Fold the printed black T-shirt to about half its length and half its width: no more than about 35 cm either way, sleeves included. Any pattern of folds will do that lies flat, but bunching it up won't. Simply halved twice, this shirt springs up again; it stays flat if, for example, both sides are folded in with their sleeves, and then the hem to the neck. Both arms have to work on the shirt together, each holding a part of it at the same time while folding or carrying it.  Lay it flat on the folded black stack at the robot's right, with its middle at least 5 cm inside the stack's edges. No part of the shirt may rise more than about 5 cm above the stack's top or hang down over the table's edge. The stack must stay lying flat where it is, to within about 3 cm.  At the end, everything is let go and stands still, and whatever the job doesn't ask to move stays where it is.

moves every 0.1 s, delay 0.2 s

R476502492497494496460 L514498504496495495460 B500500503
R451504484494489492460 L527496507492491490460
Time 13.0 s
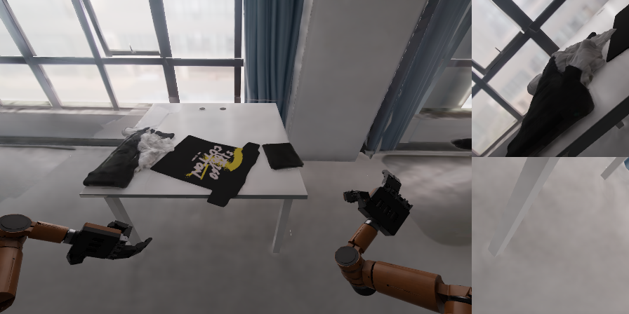C537 R633661398485569571401495484150e632633287 L376688375471534589596508528151e364637279 E500537

R444505481494487492469 L532494509492490488460
R444504481494486492470 L532494510492490489460
R444504480494487491500 L532493510492490489469e519499510
R444505480494487491500 L532493509492490488470e518499508
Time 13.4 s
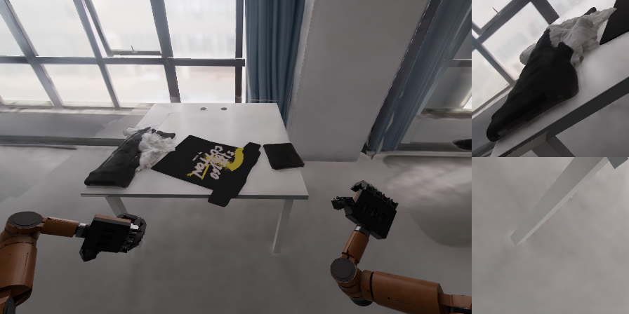C537 R610662390483577561406506466080e630634283 L388687378465551579591498542071e372637283 E500537

R444505481494487492500 L532494509492491488500
R444504481494487492500 L532494509492490489500
R444504481494486491500e494499503 L532494509492490489500
R444504481494486491500e493498506 L532494509492490488500
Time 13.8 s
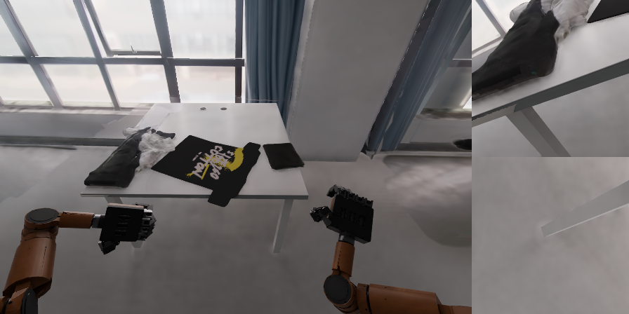C537 R586664382483585550416514447081e628634280 L402684381464567565582489556041e382636287 E500537

R443503481494487492500 L532494509491490488500
R444503481494487492500 L532494509491490489500e516496503
R444503481494486492500 L532494510492490489500e514497500
R444503482494487492500 L531495508492490489500
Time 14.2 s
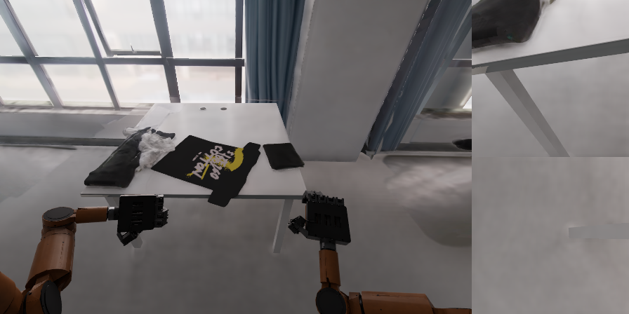C537 R562666373487591538431519430081e623634281 L416682385468581549569485571041e392634290 E500537

R443503482494487491500 L532494508491490488500
R443503481494487491500e479495511 L532494509491490488500
R444503481494487492500e478493513 L532493509492490489500e515496498
R442502481494486492500 L532493509492489489500e511497496
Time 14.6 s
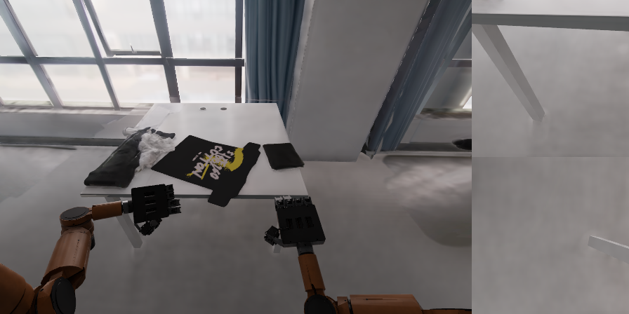C537 R538668365494596527449520416080e615632282 L429680389476591533555484582041e400632290 E500537

R443502481494487492500 L531496508492490489500
R443502481494487492500 L532495508491490488500
R443502482494487492500 L532494508491490488500
R444502482494487492500e465475532 L532494508492490489500e511496497
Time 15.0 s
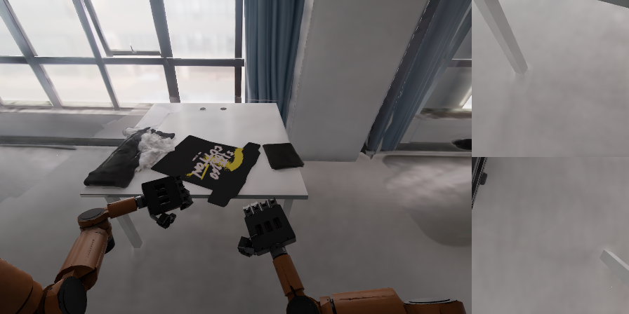C537 R513669357502598517470517406080e604628287 L442678392489598517538488592041e407630290 E500537

R467499490498492495500 L519496505495494494500e500501496
R491496499501498498500 L505500500
hold
hold
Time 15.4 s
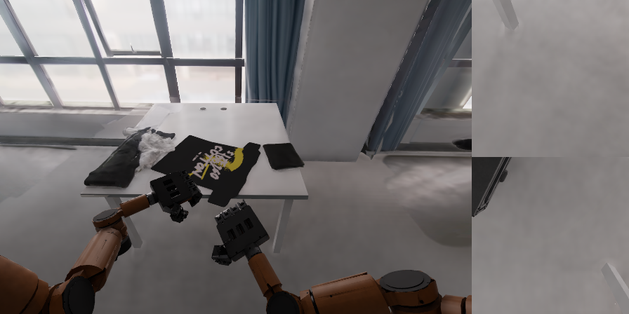C537 R499670352508599513482514403081e595623293 L450676394497600509528492596041e411628289 E500537

hold
E500603
E500603
E500560
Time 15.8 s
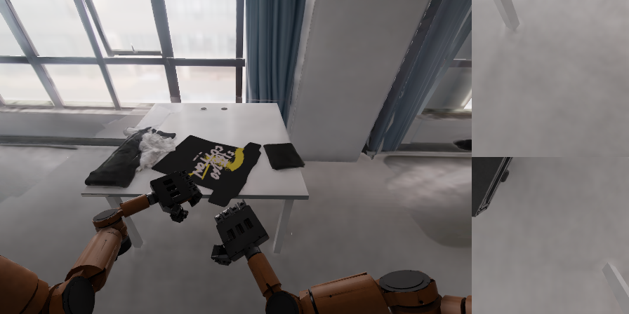C537 R499670352508599513482514403081e594622293 L451676394497600509528492596041e411628289 E500543

E500514
hold
hold
B505502500
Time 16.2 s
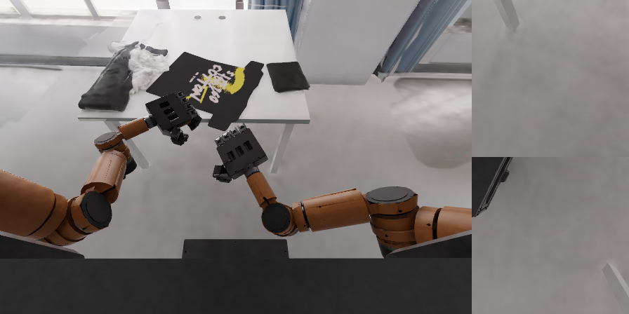C560 R499671342508599512480514403081e593623282 L451677385497600509530492595041e410629282 E500558

B509504500
B513506500
B517508500
B519509500
B520509500
B520509500
B520509500
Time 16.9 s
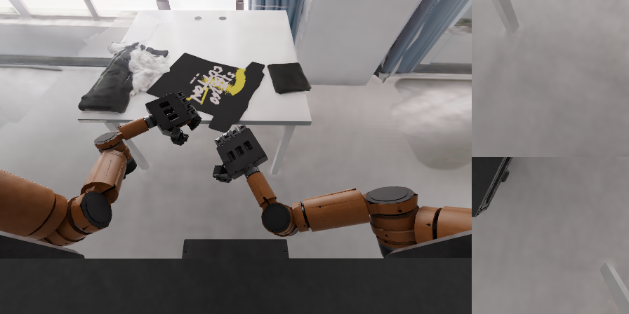C558 R491666352508599513482514403081e586619293 L442673394497600509528492596041e403624289 E500558

B520509500
B520509500
B520509500
B520509500
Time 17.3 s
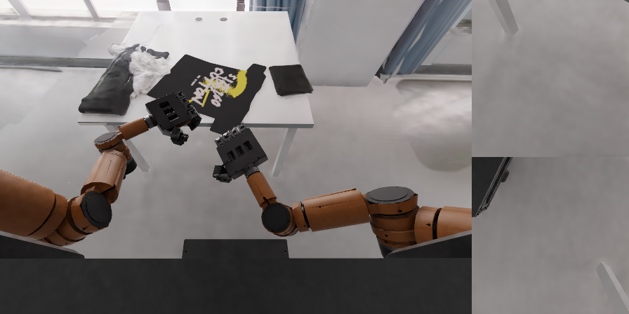C558 R501666350508599513481514403081e596619290 L452673392497600509529492595041e413624287 E500558

B520509500
B519509500
B519509500
B519509500
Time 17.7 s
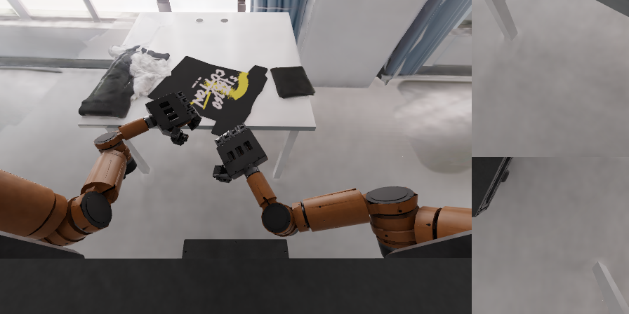C558 R496666351508599513481514403081e590619290 L447672393497600509529492595041e407624289 E500558

B520509500
B520509500
B520509500
B520509500
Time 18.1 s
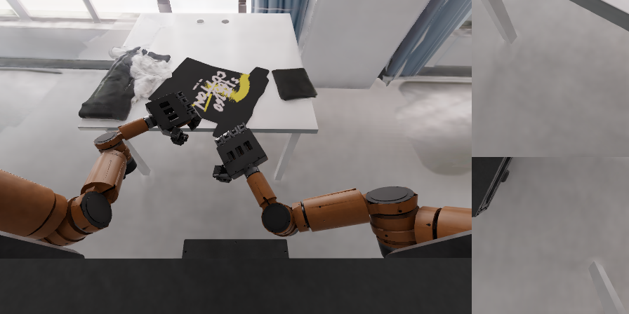C559 R495667348508599513482514403081e590620288 L447673390497600509528492596041e408625285 E500558

B520509500
B520510500
B520510500
B520510500
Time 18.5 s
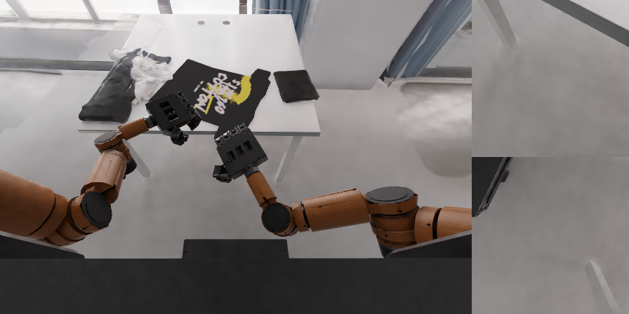C558 R496665351508599513481514403081e591618291 L448672393497600509529492595041e408623289 E500558

B520509500
B520509500
B520509500
B519509500
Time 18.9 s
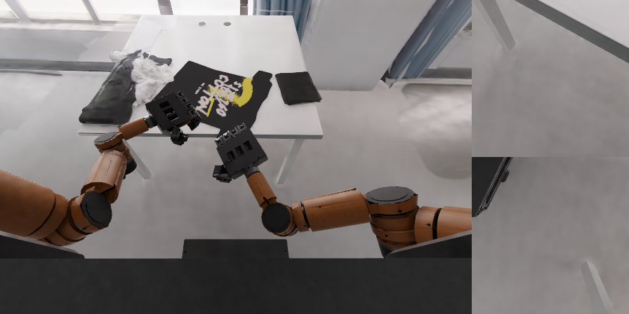C558 R502664347508599512481514403081e596617287 L454671390497600509529492595041e413622285 E500558

B519509500
B519509500
B520509500
B520509500
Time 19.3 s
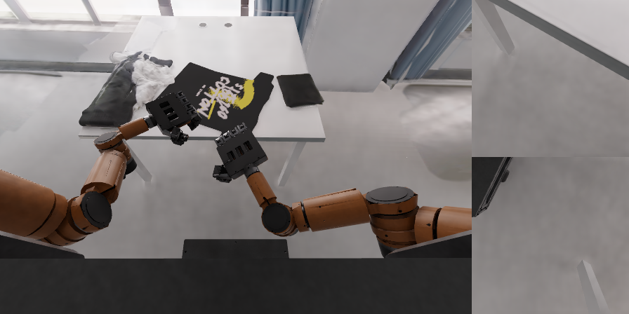C557 R496665352508599513481514403081e591617292 L448671394497600509529492595041e408623289 E500558

B520509500
B520509500
B520509500
B520509500
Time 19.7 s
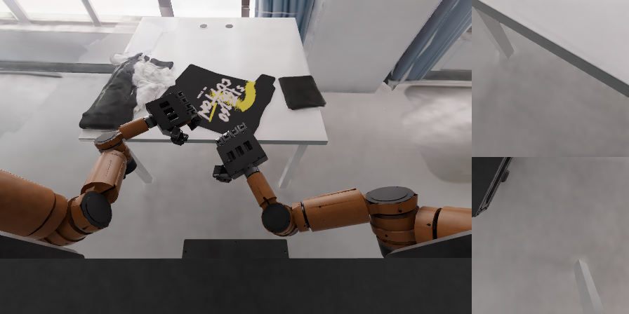C558 R496669348508599513483514402081e592622289 L447676389497600509527492596041e409627283 E500558

B520509500
B520509500
B520509500
B520509500
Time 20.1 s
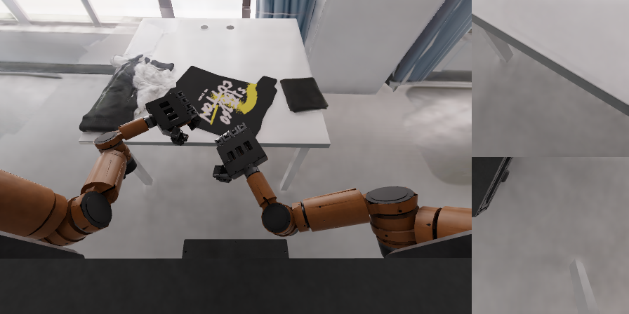C558 R495666350508599512480514403081e590618289 L447672393497600509530492595041e407624288 E500558

B519509500
B519509500
B519509500
B520509500
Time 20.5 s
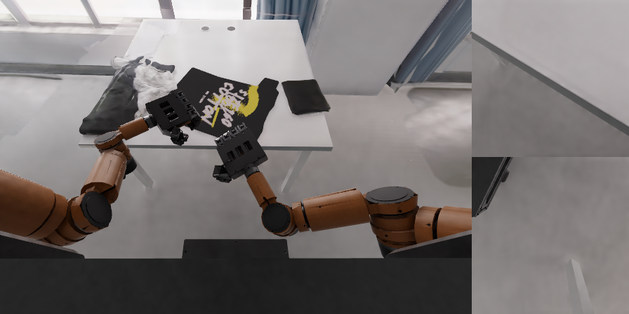C558 R497665348508599513481514403081e592618288 L449672390497600509528492596041e409623285 E500558

B520510500
B520510500
B520510500
B520509500
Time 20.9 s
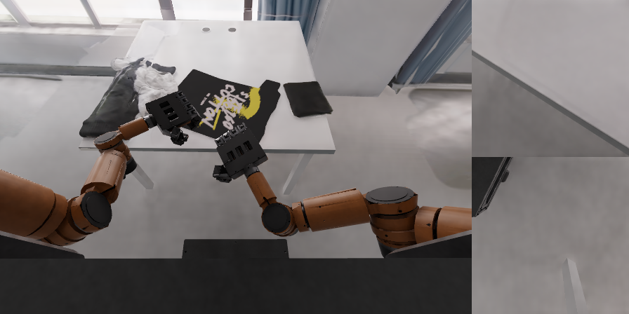C558 R500664349508599513482514403081e595616290 L451670391497600509528492596041e412622286 E500558

B520509500
B520509500
B520509500
B520509500
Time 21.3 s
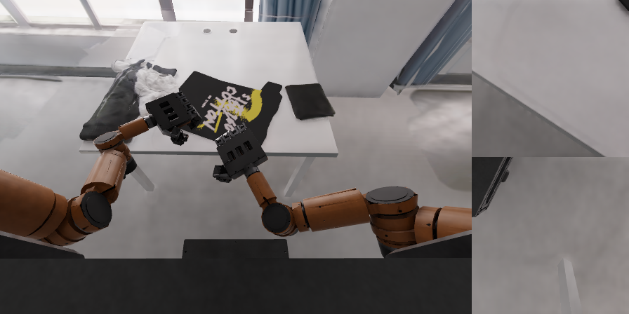C558 R493664353508599513481514403081e587617293 L444671395497600509529492595041e404622290 E500558

B520509500
B520509500
B520509500
B519509500
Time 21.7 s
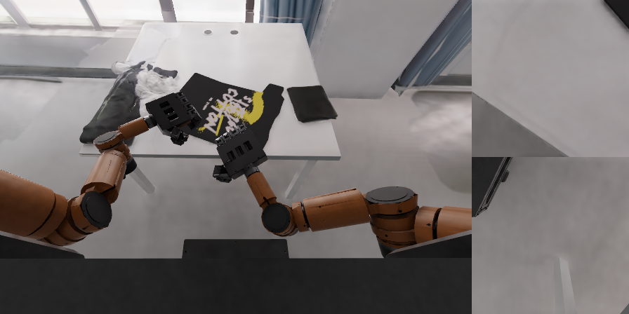C558 R496664350508599513481514403081e591617289 L448671392497600509529492595041e408622287 E500558

B519509500
B519509500
B520509500
B520509500
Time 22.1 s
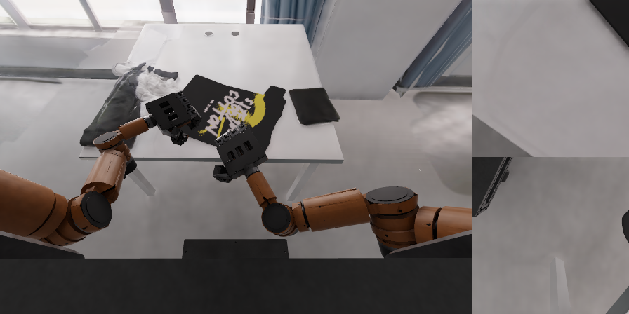C558 R497665351508599513482514403081e592618292 L448672393497600509528492596041e409623288 E500558

B520509500
B520509500
B520509500
B520509500
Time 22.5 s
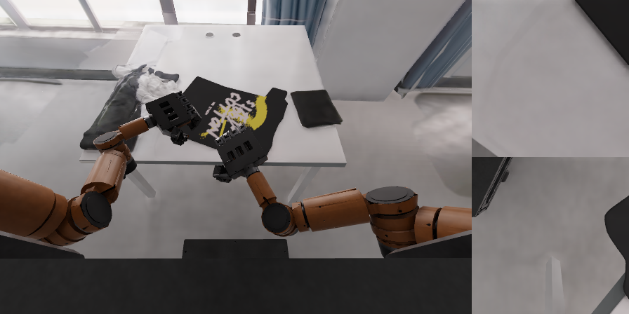C558 R498664349508599513482514403081e594617290 L449671391497600509527492596041e411622285 E500558

B520510500
B520510500
B520510500
B520509500
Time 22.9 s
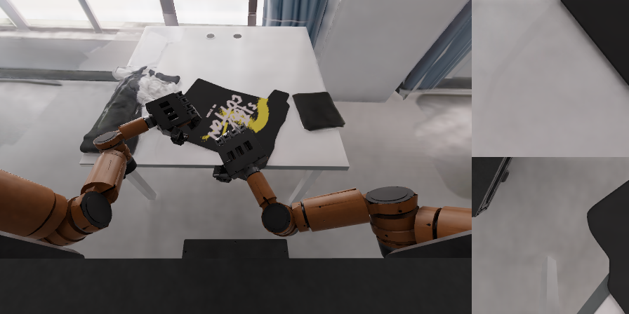C558 R494664348508599513483514402081e589617290 L444671389497600509527492596041e407622284 E500558

B520509500
B519509500
B519509500
B519509500
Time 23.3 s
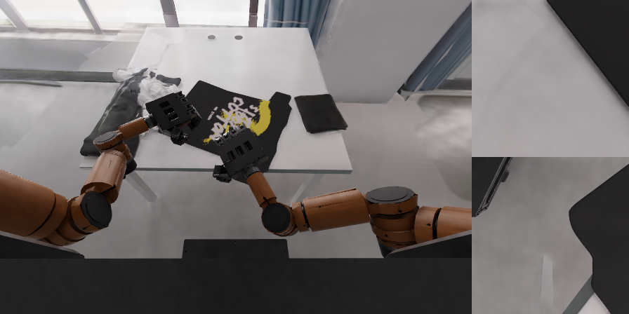C558 R498666352508599513481514403081e592619292 L449673394497600509528492596041e409624289 E500558

B520509500
B520509500
B520509500
B520509500
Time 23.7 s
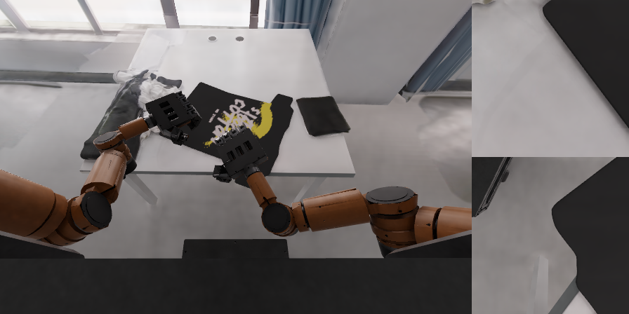C558 R496668349508599513481514403081e591621289 L448675391497600509529492595041e408626287 E500558

B520509500
B520509500
B520509500
B520509500
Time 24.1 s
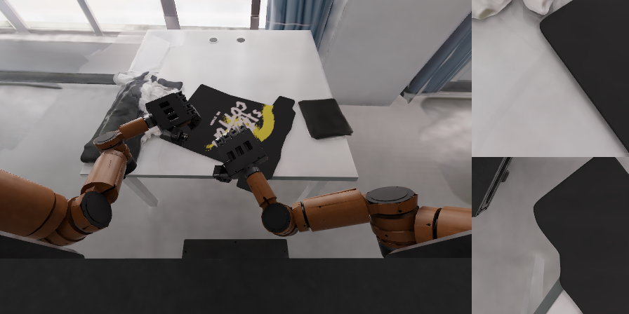C558 R497663349508599513481514403081e592616290 L449670392497600509528492596041e409621287 E500558

B520509500
B515507500
B510505500
B506503500
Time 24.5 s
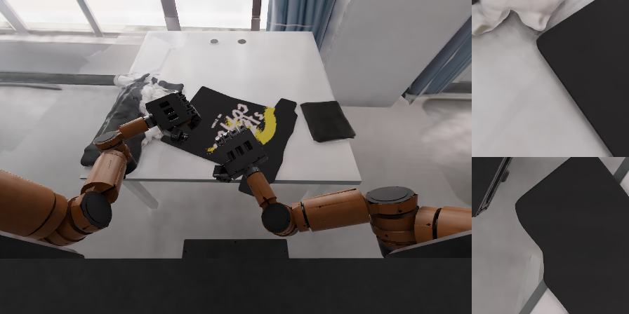C557 R498665352508599513482514403081e593617292 L449671394497600509528492596041e410623288 E500558

hold
hold
hold
hold
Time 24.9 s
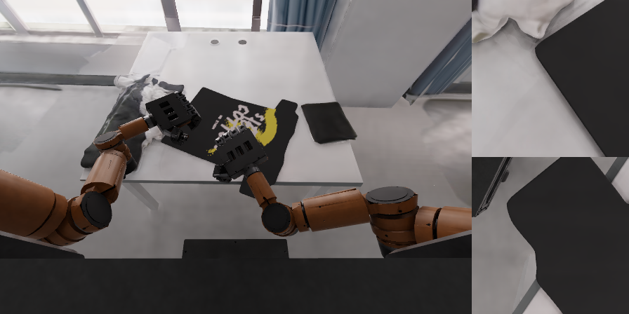C558 R498665347508599512481514403081e593618286 L449672390497600509529492595041e409623284 E500558

R509511490500500500461 L501507494500501499500
R517522481499500501461 L502515487
R520527477 L503518484
R520526477498500500500 L504518484500501500500e485510485
R520526477e515507497 L504517485e480511486
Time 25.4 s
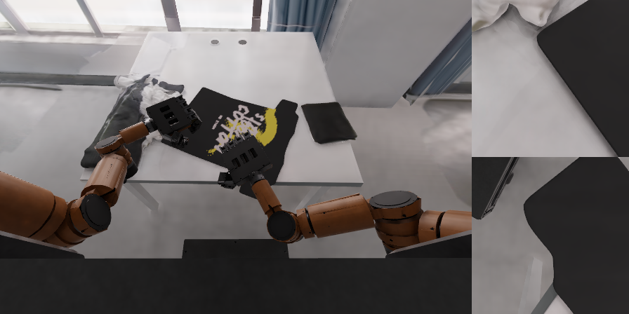C558 R503672341507599512480513403042e597621284 L450677385498599510530491595041e408625282 E500558

R520526477498499500500e514506498 L504519484
R520525477 L503518485500501500500
R521526477498500500500 L504518484e488506491
R512515487 L502510490e488505494
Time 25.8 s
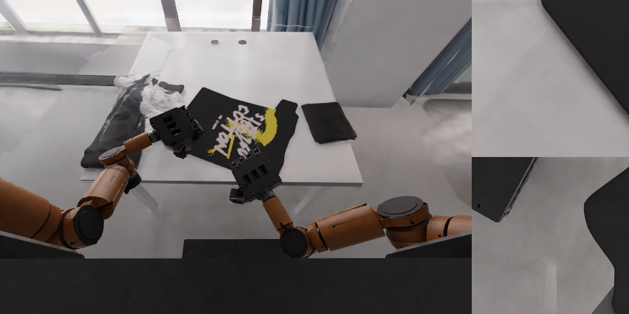C558 R511683331506599509481510402041e603624281 L451684379498599511531491595041e404627277 E500558

R503504497 L501504496
hold
hold
hold
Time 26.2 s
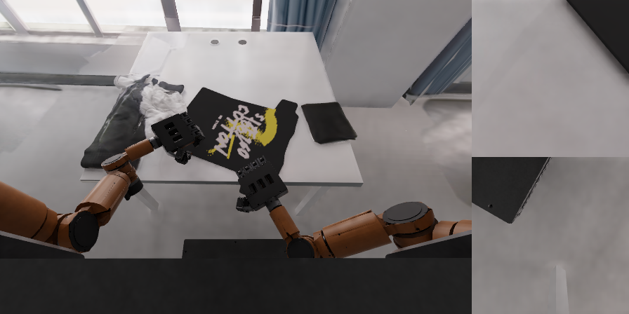C558 R514687327506600508481509402041e605625278 L452686377498599510531491595041e402628275 E500558

hold
R500514500 L499513499500501500500
R500528499 L498527498
R501522499 L499521499
R501512500 L500511500e489502506
R500505500 L500505500e489503503
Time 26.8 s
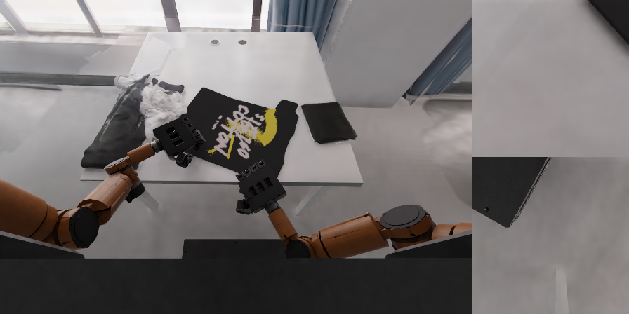C558 R514694327506600508481509402042e602625276 L452694376498599510532491594041e400628278 E500558

L500502499
hold
hold
R500501499500501499495 L500501499500501500495
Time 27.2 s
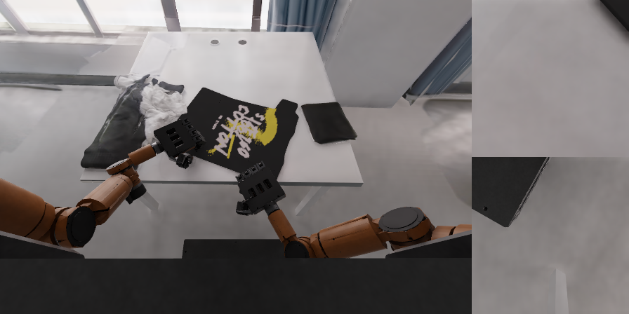C558 R514695327506599508481509402042e601625275 L452695377498599510532491594041e398629278 E500558

R500502499500501499495 L499501499500501500495
R500503498500500500493 L499502499500500500493
R501503498500500500493 L499503498500500500493
R501503498500500500493 L498503497500500500493e489503498
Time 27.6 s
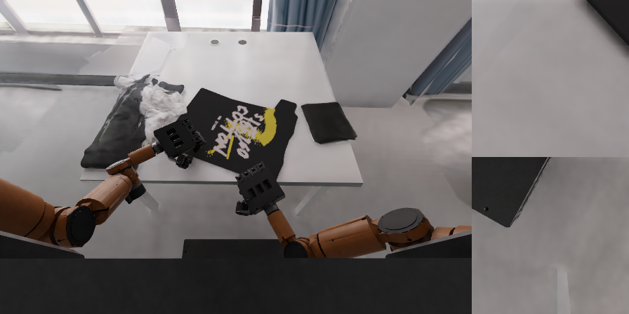C558 R514696327507599508481509402030e600625274 L451695376498599510533491594029e397629278 E500558

R500503498500500500493 L498503498500500500493e487503499
R500503498500500500493e497499504 L499504497500501500493
R501502498500500500493e496498505 L499503498500501500493
R500501499501500499494 L499502499500500500495
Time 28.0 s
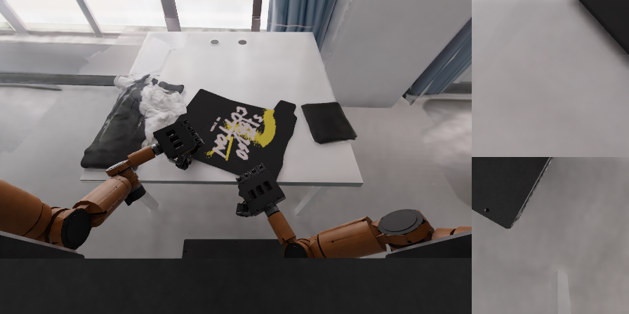C558 R515697326506600507480508402017e600625274 L451696375498599510532491594015e395630278 E500558

R500501500500500499495 L500500500500500500495
R500500500500500500495 L500500500
R500500501500500500495
hold
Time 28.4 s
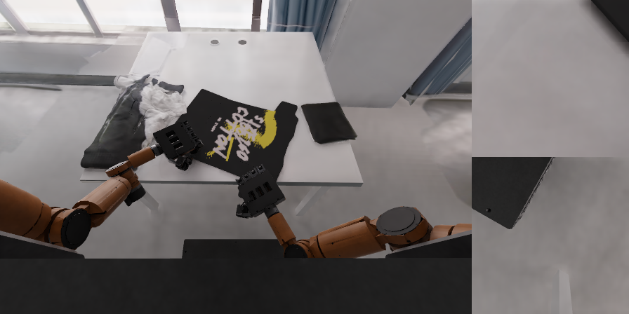C558 R515698326507599507481509402001e599624275 L451697375498599510532491594001e395630278 E500558

hold
hold
hold
hold
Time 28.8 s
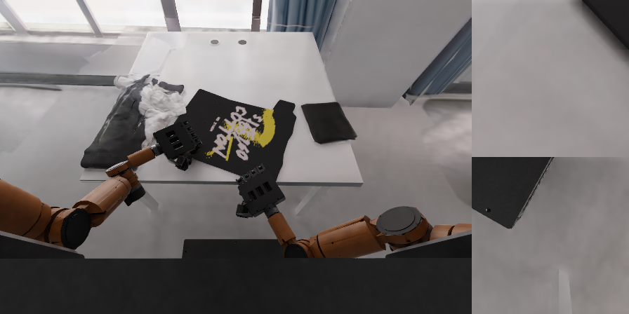C558 R515698325507599507481509402000e599624275 L451697375498599510533491594001e395630278 E500558

hold
hold
R511487499499498500500 L506493492499497500500
R522474498498495501500 L512486484498494501500
